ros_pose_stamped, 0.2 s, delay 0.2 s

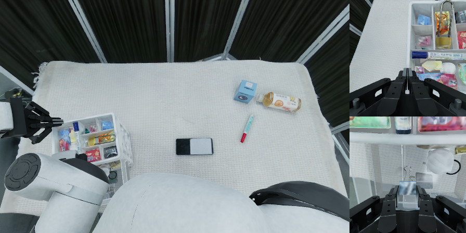R 245 243 162, -11 3 -99, 20 -98 -5, 28. L 457 336 263, 32 -43 -85, -95 -21 -25, 1. Camera 243 -39 851, 36 -1 -93, -2 -100 1
right_pose: {position: {x: 0.2450, y: 0.2431, z: 0.1624}, orientation: {x: -0.993, y: -0.101, z: 0.055, w: 0.018}}
right_gripper: {position: 0.0283}
left_pose: {position: {x: 0.4571, y: 0.3359, z: 0.2627}, orientation: {x: 0.729, y: -0.626, z: 0.270, w: 0.060}}
left_gripper: {position: 0.0014}

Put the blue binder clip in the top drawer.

right_pose: {position: {x: 0.2489, y: 0.2533, z: 0.1576}, orientation: {x: -0.994, y: -0.093, z: 0.053, w: 0.027}}
right_gripper: {position: 0.0000}
left_pose: {position: {x: 0.4533, y: 0.3351, z: 0.2588}, orientation: {x: 0.730, y: -0.625, z: 0.268, w: 0.067}}
left_gripper: {position: 0.0000}
